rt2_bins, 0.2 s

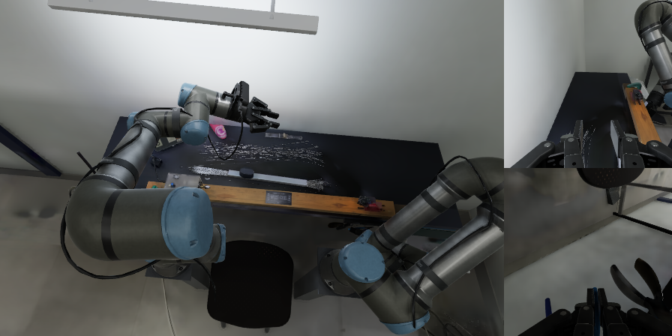R 187 -402 -93, 51 58 -63, 0 73 68, 7. L 420 -23 299, 8 -92 -37, -100 -9 0, 37. Camera -176 13 1028, 48 3 -87, 9 -100 2

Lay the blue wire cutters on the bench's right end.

0 119 125 129 128 128 128 255 128 128 128 128 128 128 149
